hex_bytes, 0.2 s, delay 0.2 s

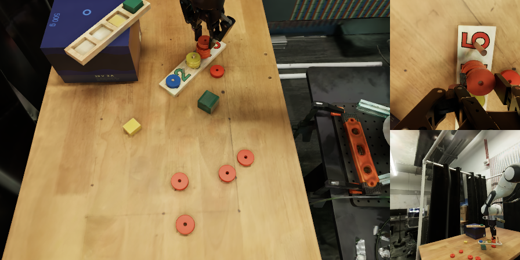R 28 493 503, 0 100 0, 78 0 -62, 36. Camera 554, 0 89 45, 100 0 0

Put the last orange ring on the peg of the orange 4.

7F67FE813800800800FFF
